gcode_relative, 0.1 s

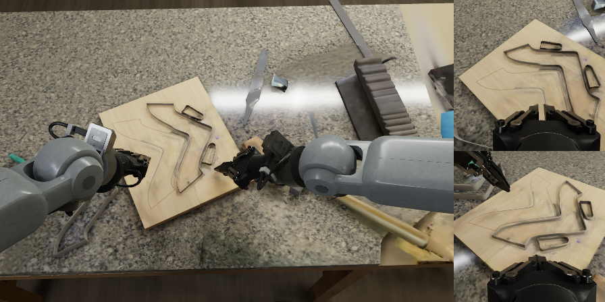R 513 -28 27, 41 58 -70, 82 -58 0, 0. L 548 121 69, 48 -31 -82, -54 -84 0, 11. Camera 119 26 856, 46 -9 -88, -19 -98 0

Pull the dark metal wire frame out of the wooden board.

T2 G91 G1 X8.5 Y-25.2 Z0.8 A-0.2 B0.1 C1.6 S12.5
